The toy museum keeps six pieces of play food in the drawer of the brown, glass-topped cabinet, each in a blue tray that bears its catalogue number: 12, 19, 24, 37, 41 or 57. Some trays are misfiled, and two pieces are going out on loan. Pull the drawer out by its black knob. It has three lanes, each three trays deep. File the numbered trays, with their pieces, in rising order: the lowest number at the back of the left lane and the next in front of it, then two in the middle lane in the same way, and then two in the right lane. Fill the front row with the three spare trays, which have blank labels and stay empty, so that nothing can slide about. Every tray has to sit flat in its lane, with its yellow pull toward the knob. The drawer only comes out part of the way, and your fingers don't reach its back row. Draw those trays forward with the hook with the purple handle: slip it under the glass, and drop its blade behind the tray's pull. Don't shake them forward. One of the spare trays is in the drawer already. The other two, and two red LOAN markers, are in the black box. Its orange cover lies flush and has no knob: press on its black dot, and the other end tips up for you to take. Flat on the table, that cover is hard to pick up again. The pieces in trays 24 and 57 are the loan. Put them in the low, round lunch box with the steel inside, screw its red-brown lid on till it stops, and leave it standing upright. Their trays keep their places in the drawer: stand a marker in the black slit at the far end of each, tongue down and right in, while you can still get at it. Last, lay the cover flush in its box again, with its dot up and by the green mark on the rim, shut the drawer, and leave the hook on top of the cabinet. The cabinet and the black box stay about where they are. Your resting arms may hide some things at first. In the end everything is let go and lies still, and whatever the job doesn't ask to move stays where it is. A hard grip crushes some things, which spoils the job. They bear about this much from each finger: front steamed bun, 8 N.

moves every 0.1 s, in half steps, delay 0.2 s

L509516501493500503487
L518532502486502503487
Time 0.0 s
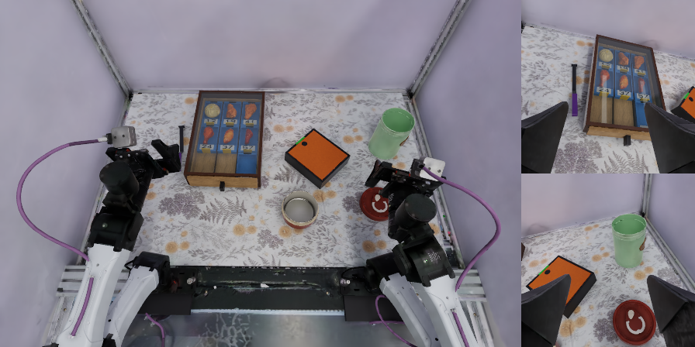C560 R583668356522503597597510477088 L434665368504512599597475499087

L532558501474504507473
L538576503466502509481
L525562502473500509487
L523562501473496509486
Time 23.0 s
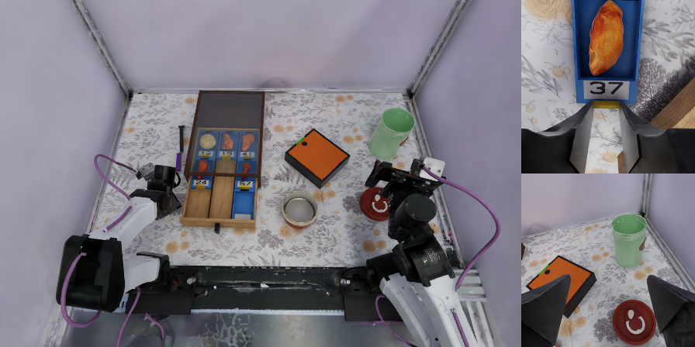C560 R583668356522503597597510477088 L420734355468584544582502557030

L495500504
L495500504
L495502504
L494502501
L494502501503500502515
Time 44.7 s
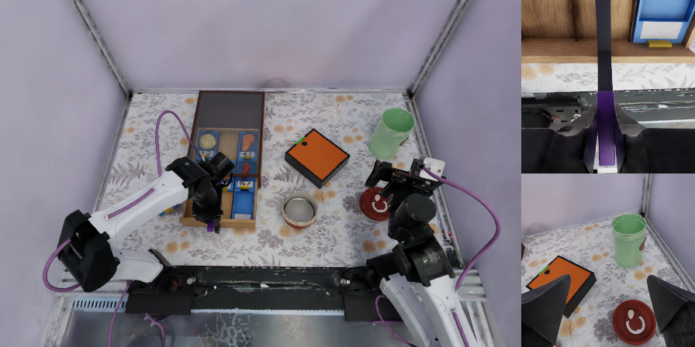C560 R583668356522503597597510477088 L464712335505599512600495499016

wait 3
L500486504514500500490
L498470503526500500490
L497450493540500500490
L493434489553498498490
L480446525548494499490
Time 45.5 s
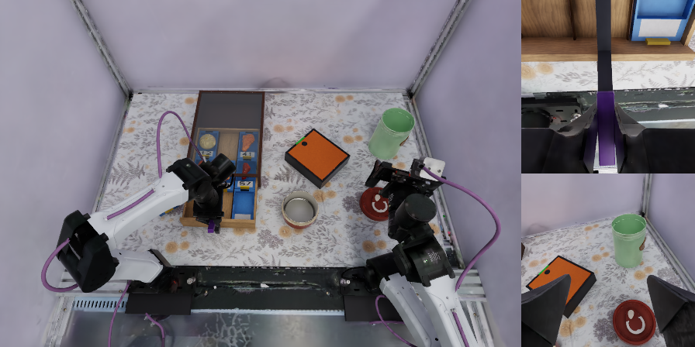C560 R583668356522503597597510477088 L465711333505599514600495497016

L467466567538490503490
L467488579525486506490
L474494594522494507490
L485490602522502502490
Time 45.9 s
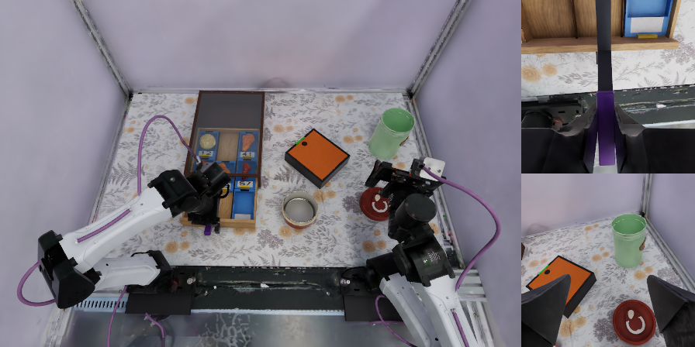C560 R583668356522503597597510477088 L463704333507595530600494497016

L486486619523504501490
L494480600523504498490
L498478600524508496490
L500478602524510496490
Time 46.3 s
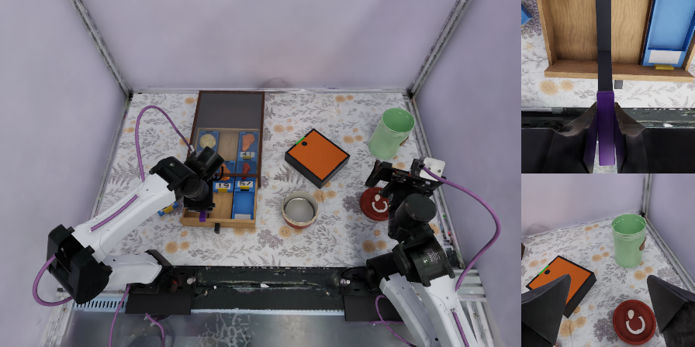C560 R583668356522503597597510477088 L458706344501595531600499501016

L495478617522508495490
L495480601521506497490
L495478601524506496490
L496476604524508496490
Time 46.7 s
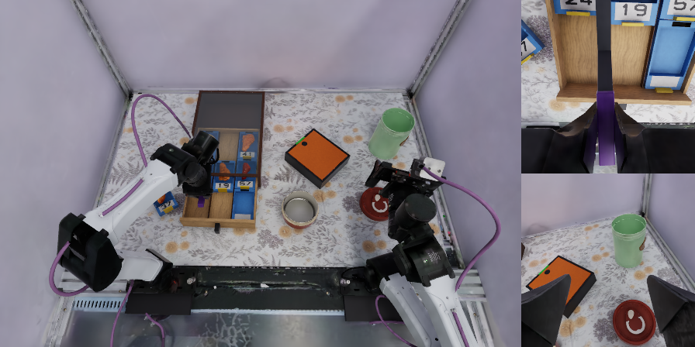C560 R583668356522503597597510477088 L456707355501595532600499501016

L491476620524506496490
L492476603523504498490
L492478603523506498490
L492476603523506498490
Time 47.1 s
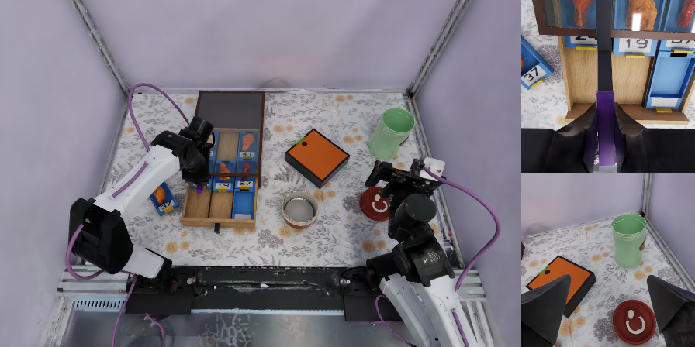C560 R583668356522503597597510477088 L454707366501594534600499500016

L487474622524506499490
L486476605524504499490
L485476602523504501490
L485474602523504501490
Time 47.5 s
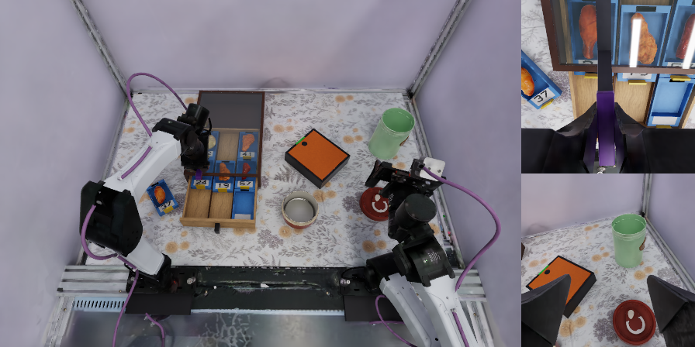C560 R583668356522503597597510477088 L452708378501594535600499499016

L483472621523504501490
L484476601522502499490
L482476600522504499490
L482474600523504501490
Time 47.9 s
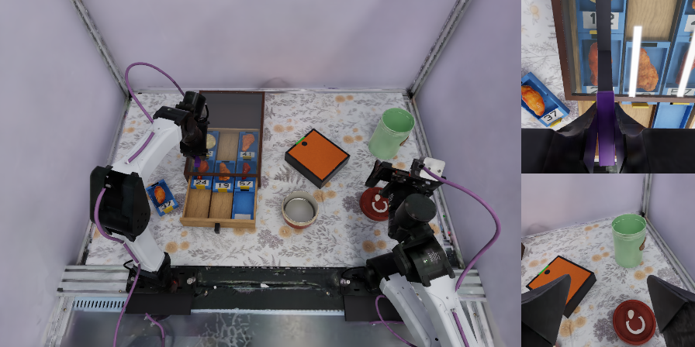C560 R583668356522503597597510477088 L450708389501593537600500499016

L480472618523504501490
L482474600522502502490
L480476599521502501490
L479474598519502503490
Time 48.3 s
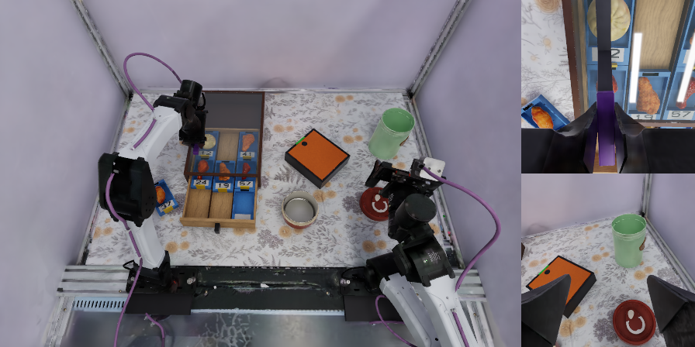C560 R583668356522503597597510477088 L447709401501592539600500499016

L478472607521502501490
L476476587518502502490
L479494560514502504490
L484504544512502503490
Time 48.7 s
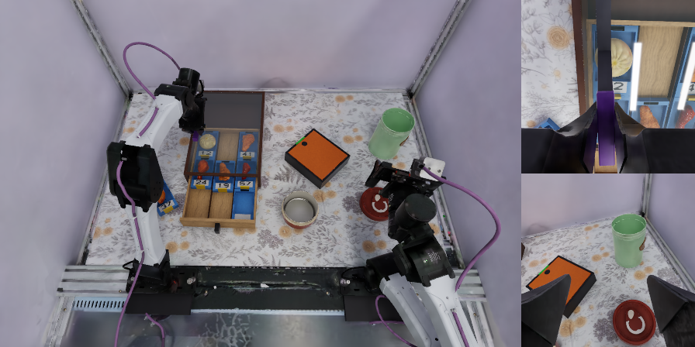C560 R583668356522503597597510477088 L445709414501590543600499499016

L488506542512502503490
L488504545515502502490
L490494546518502502490
L489490543521502501490
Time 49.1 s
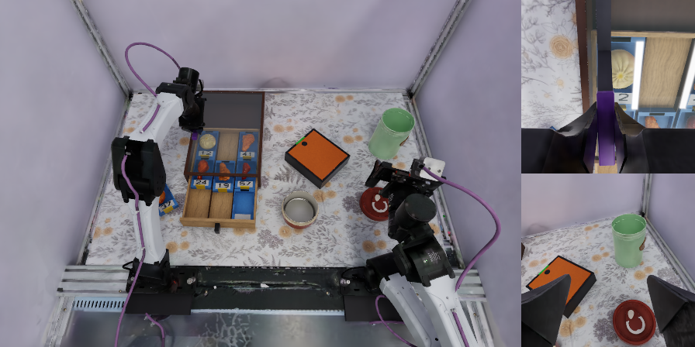C560 R583668356522503597597510477088 L444713416500591541600500498016

L490492539519500500490
L490498534518500502490
L491504530516500501490
L490510527513500501490
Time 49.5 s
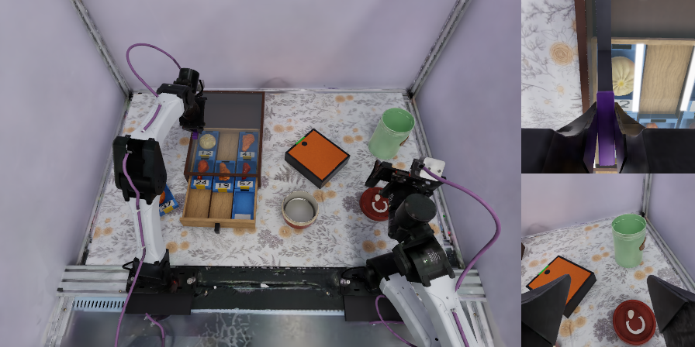C560 R583668356522503597597510477088 L444714418501590543600500497016

L490506527513500501490
L491502522511500502490
L489500521511500502490
L490500520511500502490
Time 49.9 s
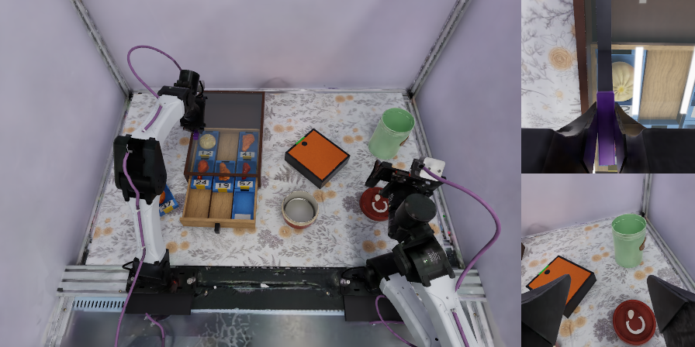C560 R583668356522503597597510477088 L444716419501590545600500497016

L490500520511500502490
L488498519511500502490
L490496515508500503490
L491496511506500502490
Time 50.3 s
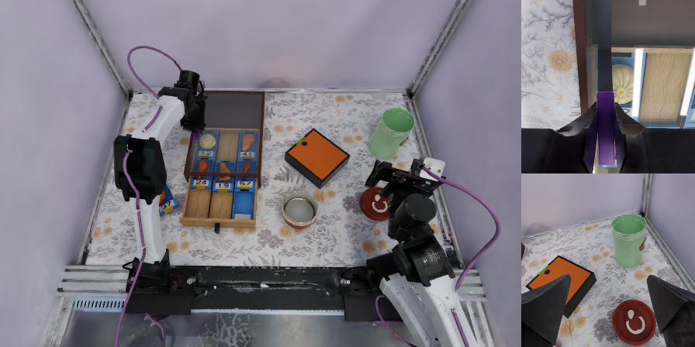C560 R583668356522503597597510477088 L444716420501589546600500497016

L494496506
L496496502
L497494501
L498494499
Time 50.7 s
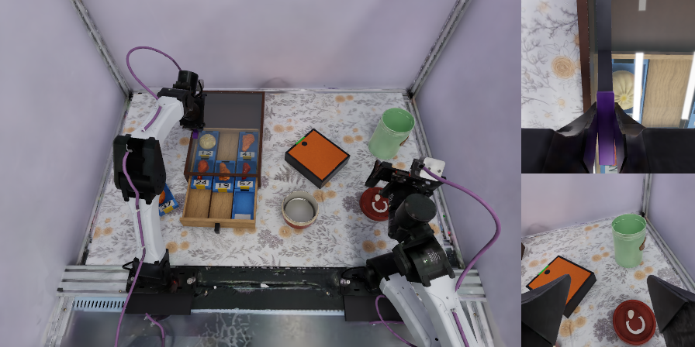C560 R583668356522503597597510477088 L443717422501588548600500497016

L499494497
L499494497
L499494497
L499494497
L499494497
L499494497
L499494497
L499496497
L499494497
L499494497
L499496497
L499496497
L499496497
L500496500
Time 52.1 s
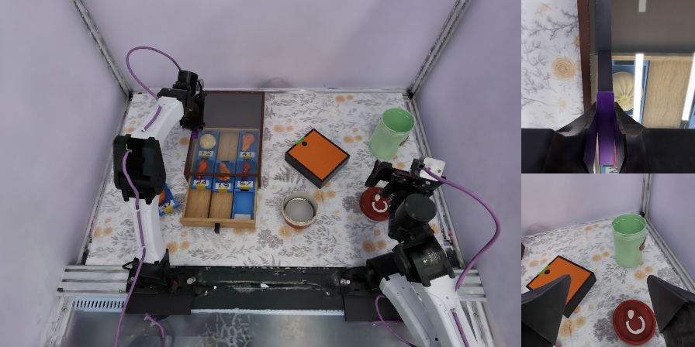C560 R583668356522503597597510477088 L443717422501587548600500497016

L500496500
L501496503
L501496503
L501496503
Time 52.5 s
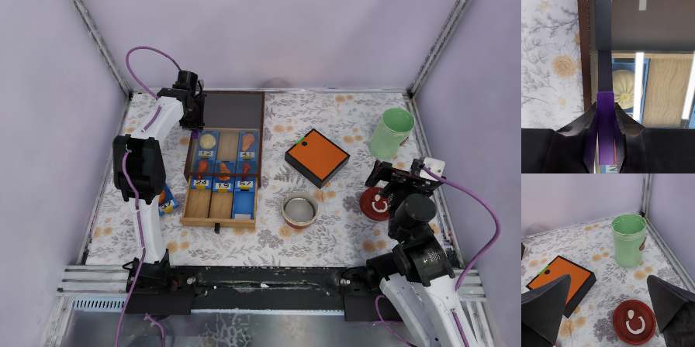C560 R583668356522503597597510477088 L443717421501588548600500497016

L501496503
L501496503
L501496503502500501533
L500496504502500501533
L501496503502500501530
L502498504
hold
L502500504
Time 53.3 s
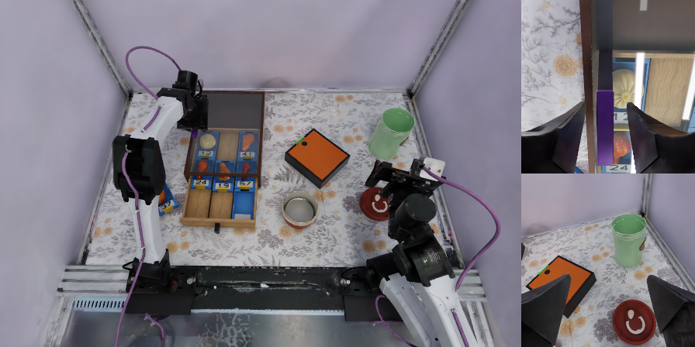C560 R583668356522503597597510477088 L443716421501588548600501497047

hold
L502482504
L502462504
L503428492
L501404479
L499406433497500501500
L498410395
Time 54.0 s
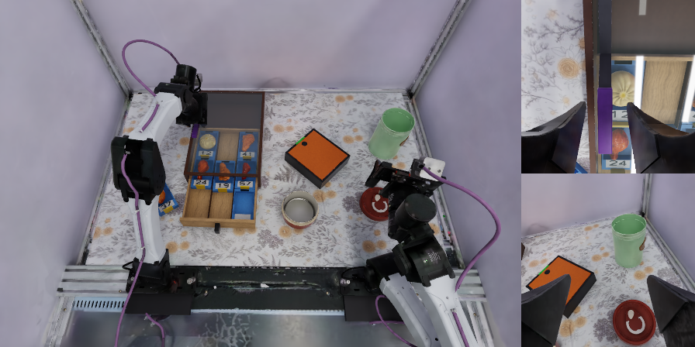C560 R583668356522503597597510477088 L443709423501587550600501497047

L497434377497500501500
L500462380
L507488396493500500500
L507516429490498501500
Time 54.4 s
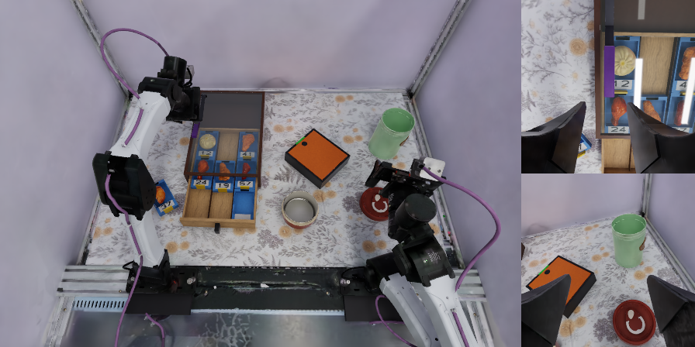C560 R583668356522503597597510477088 L441692410501584554600501497047

L507526429490498501500
L509528423493498500500
L508524408
L510512435
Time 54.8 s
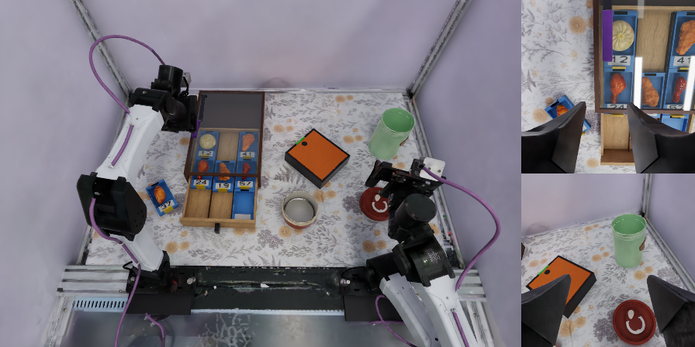C560 R583668356522503597597510477088 L442689398501584554600501497047

L512524444503498499500
L512550444
L513574428497498501500
L514582447
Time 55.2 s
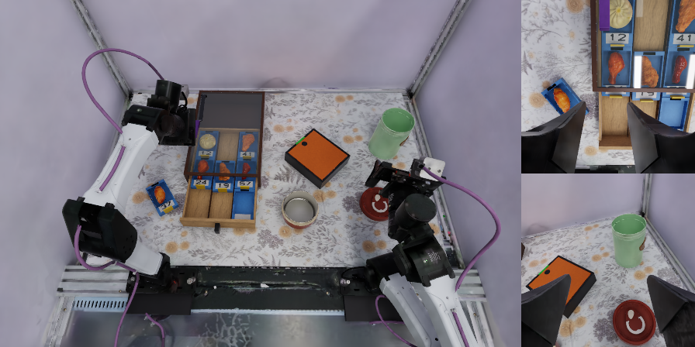C560 R583668356522503597597510477088 L443688386501583555600501497047

L516586475
L516598493506496499500
L515580507
L512574510
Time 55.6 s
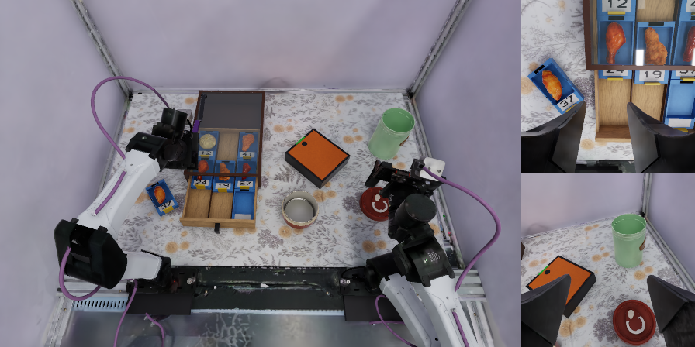C560 R583668356522503597597510477088 L444699374501584554600501496047

L514560516508498498500
L514566511507498497500
L513564506
L512554507
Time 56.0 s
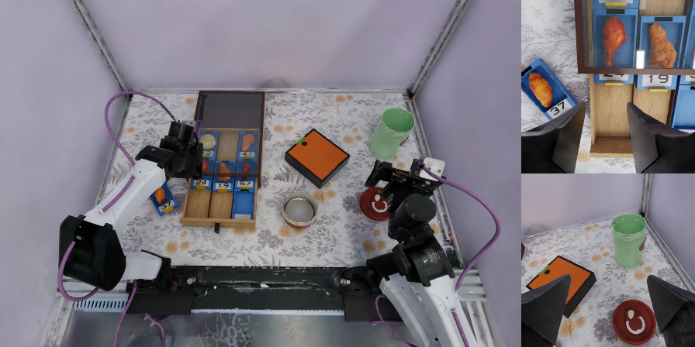C560 R583668356522503597597510477088 L445709374500584555600502497047

L509542508
L508540505
L508540503
L507544500
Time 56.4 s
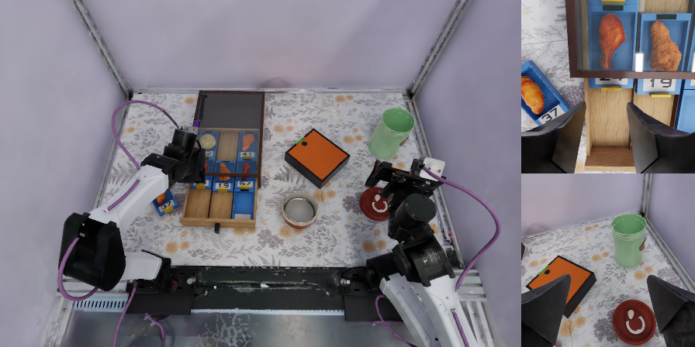C560 R583668356522503597597510477088 L445714374501583556600501497047

L506546499
L505548496
L505548496
L505544496
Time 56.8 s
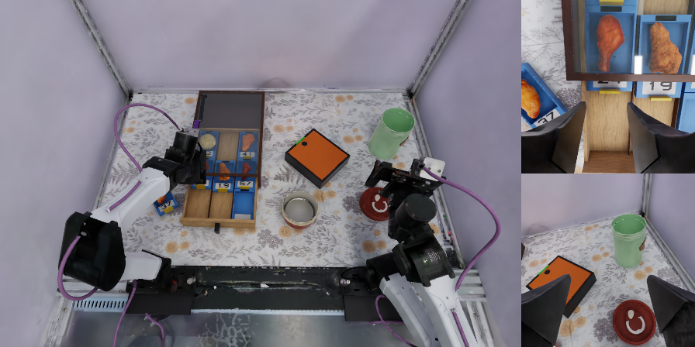C560 R583668356522503597597510477088 L446716374502582558600500497047

L504540498
L504536498
L502536497493500503500
L503536495493498503500
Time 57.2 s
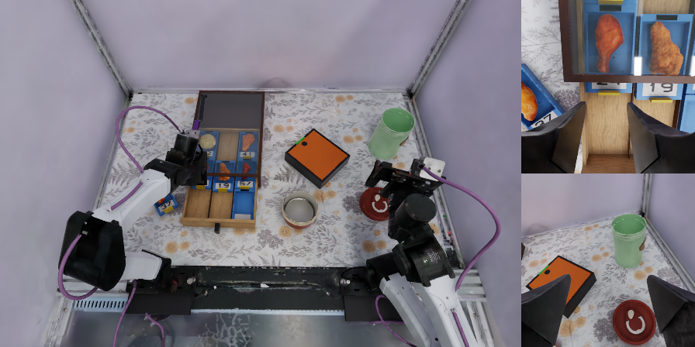C560 R583668356522503597597510477088 L446718374502581558600500497047

L502536494493500503500
L502532494493500503500
L499516497
hold
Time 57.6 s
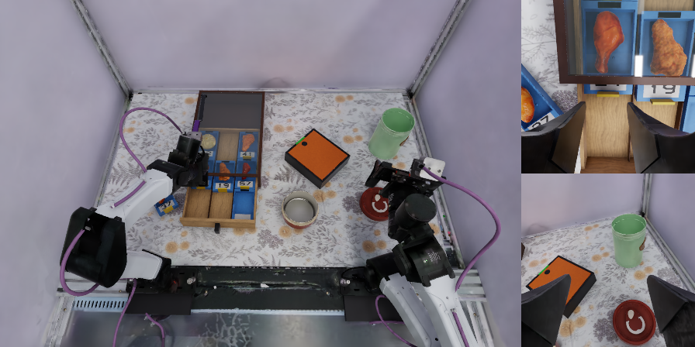C560 R583668356522503597597510477088 L447721374501582557600501497047

hold
hold
hold
hold
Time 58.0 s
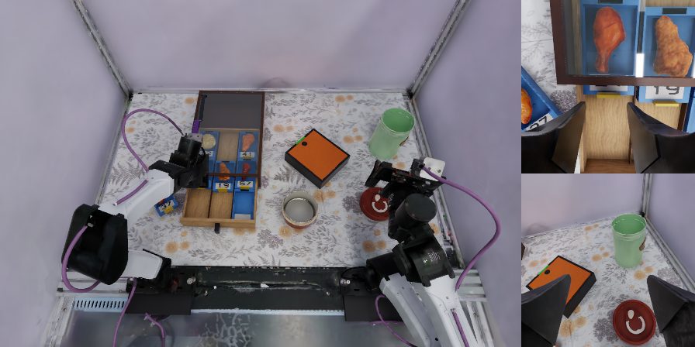C560 R583668356522503597597510477088 L447722374501583556600501497047

L502512501
L503520502
L503522502
L502524501
L501520503
L501520503
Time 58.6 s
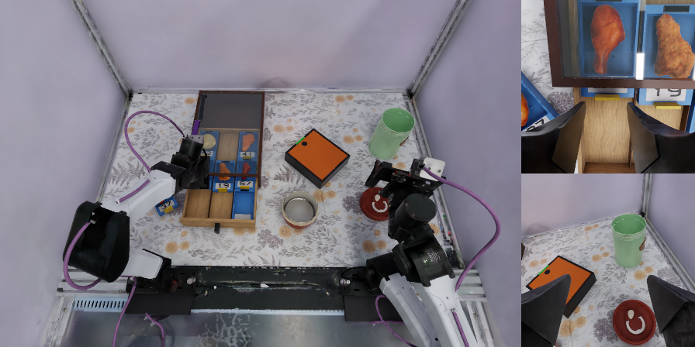C560 R583668356522503597597510477088 L447724374501583556600501497047

L502520501
L501518503
L501518503
L501514503
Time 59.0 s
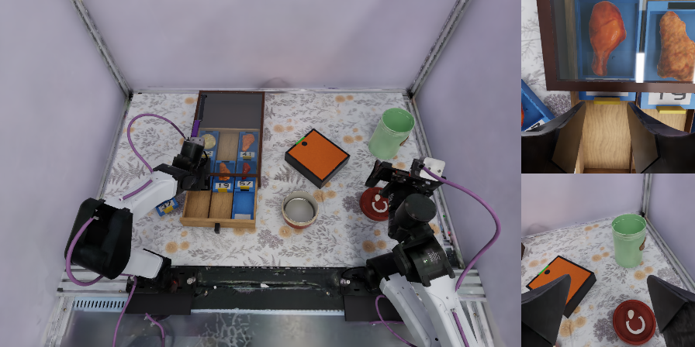C560 R583668356522503597597510477088 L447727374500583556600501497047

L499510502
hold
hold
hold
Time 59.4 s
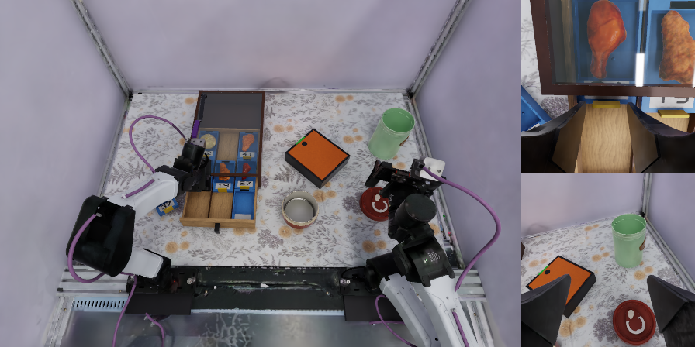C560 R583668356522503597597510477088 L447729374501583556600501497047

L499504497
L499504497
hold
hold
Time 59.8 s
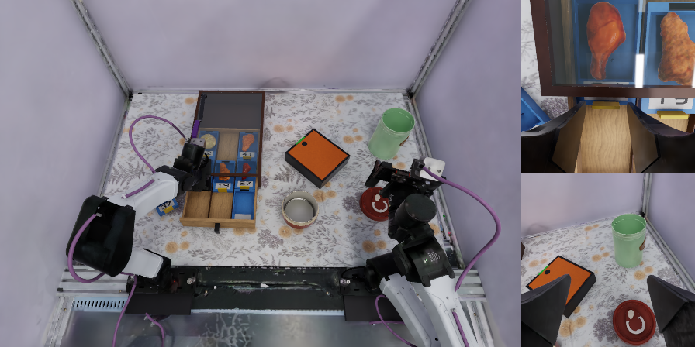C560 R583668356522503597597510477088 L447729374501582557600501497047

hold
hold
L500500500500500500460
L500500500500500500460
L500500500500500500465
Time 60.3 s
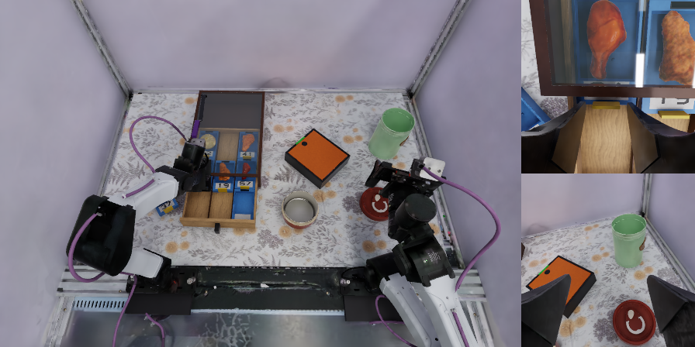C560 R583668356522503597597510477088 L447729374501583556600501497042

L500500500500500500472
L500500500500500500472
L500500500500500500472
hold
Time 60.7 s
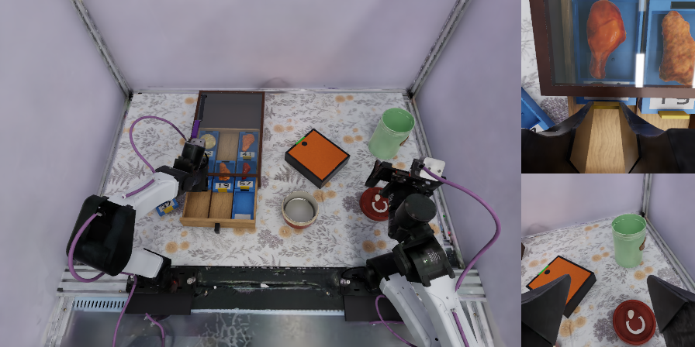C560 R583668356522503597597510477088 L447729374501583556600501497029

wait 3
L498488499488500500490
L499474497478500501490
L498472470476500501490
L501474439477500499490
L497480411481500497490
L496478394483500497490
L497476389476500497490
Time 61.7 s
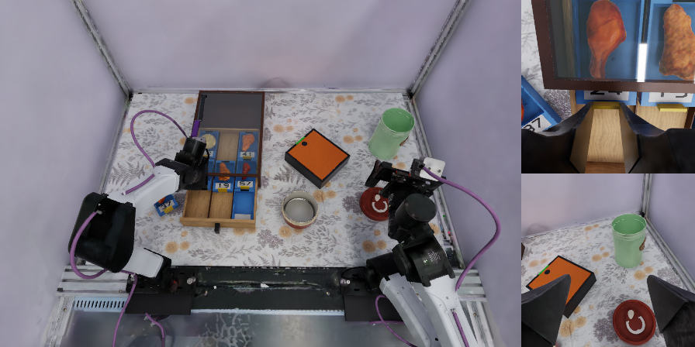C560 R583668356522503597597510477088 L447727372499587550600503498029

L498472395468500499490
L497466411458498499490
L498456421451498500490
L501432439466500498490
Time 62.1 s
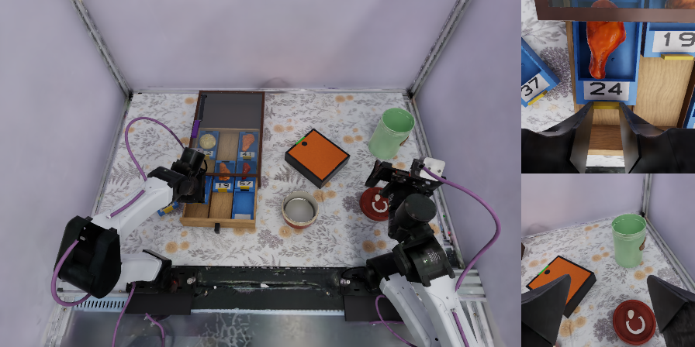C560 R583668356522503597597510477088 L446724358499591541600502497029

L501422446481500497490
L497416444502500497490
L498408447519500496490
L506414468531494496490
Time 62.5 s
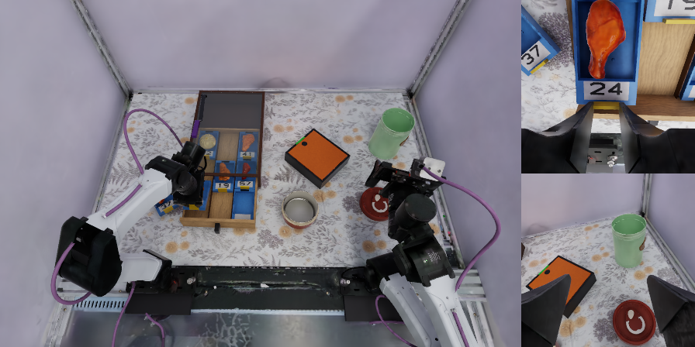C560 R583668356522503597597510477088 L446717351498596529600503498029

L506428494536486499490
L515454533525480502490
L523466564519478503490
L528468584516480501490
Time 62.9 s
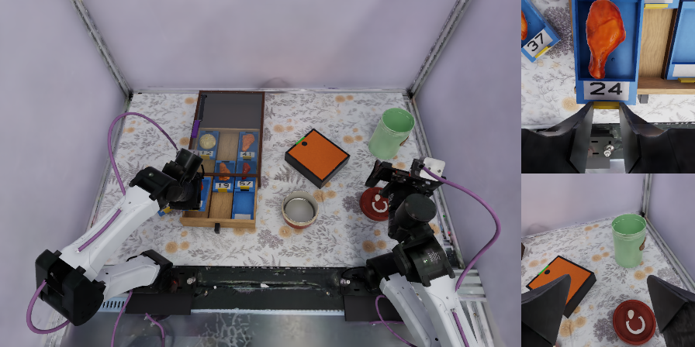C560 R583668356522503597597510477088 L449707346501591542600500497029

L536468596520482498490
L541464599521484497490
L544462603524484496490
L533464580519488496490
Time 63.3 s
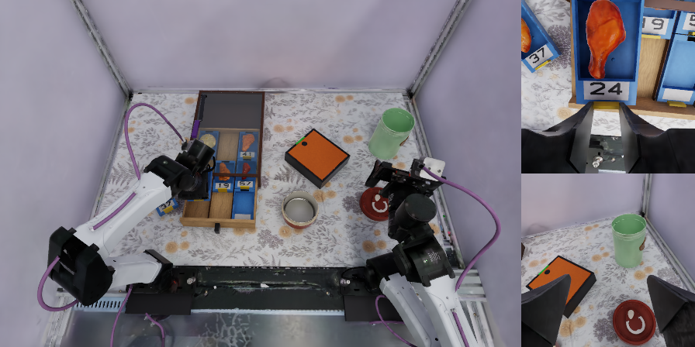C560 R583668356522503597597510477088 L452707355494590544600504506029

L533464580519490496490
L533464582518490497490
L540464598518490497490
L531468579515492498490
